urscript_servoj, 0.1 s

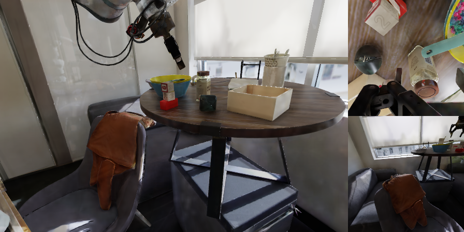R joints 14 -3 -36 -113 -16 133 40, 585 -271 133, 29 -30 -91, 79 61 5, 72. Camera 73 -610 186, 75 56 -36, 58 -81 -5
servoj([0.2503, -0.0488, -0.6236, -1.9751, -0.2757, 2.3221, 0.7064])
rq_move(47)

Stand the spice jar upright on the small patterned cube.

servoj([0.2478, 0.1183, -0.6205, -1.7591, -0.2784, 2.1481, 0.9579])
